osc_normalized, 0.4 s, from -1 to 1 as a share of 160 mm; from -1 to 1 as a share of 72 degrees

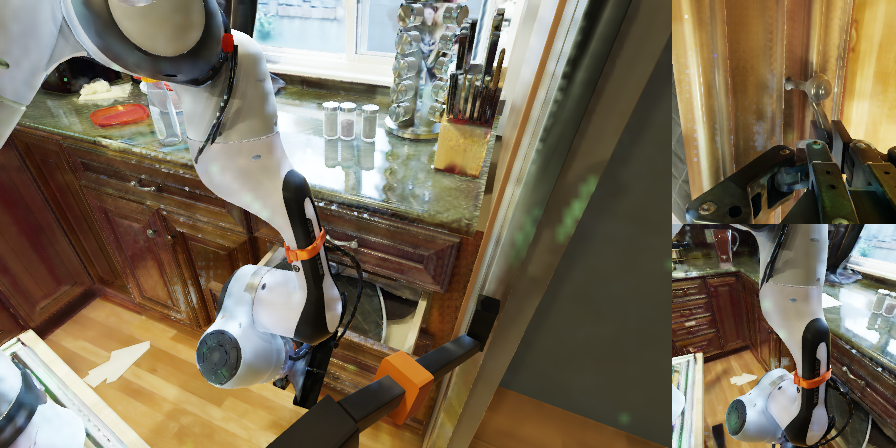R 399 -138 -288, 58 9 -81, -80 -15 -59, 11. Camera 57 -448 413, 67 44 -60, 55 -84 0

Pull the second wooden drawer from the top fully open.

[-0.296, -0.049, 0.000, -0.001, 0.016, 0.000, 1.00]
